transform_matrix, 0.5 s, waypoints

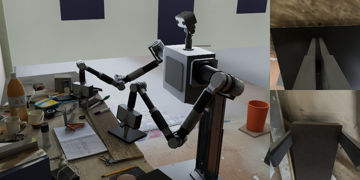R 650 -420 35, 2 1 -100, 65 -76 0, 59. L 505 117 46, 16 -6 -98, 40 -91 13, 0. Base. Camera 938 1499 849, -31 -89 -34, -94 33 0
right matrix: 0.761 0.649 0.024 0.650 0.649 -0.761 0.015 -0.420 0.028 0.005 -1.000 0.035; gripper: 0.059
left matrix: 0.904 0.395 0.165 0.505 0.410 -0.910 -0.065 0.117 0.124 0.126 -0.984 0.046; gripper: 0.000
base: 0.000 0.000 0.000

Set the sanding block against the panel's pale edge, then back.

right matrix: 0.769 0.640 0.017 0.650 0.639 -0.769 0.012 -0.411 0.021 0.001 -1.000 0.088; gripper: 0.017
left matrix: 0.904 0.395 0.164 0.505 0.409 -0.910 -0.064 0.117 0.124 0.125 -0.984 0.046
base: 0.000 0.000 -0.001
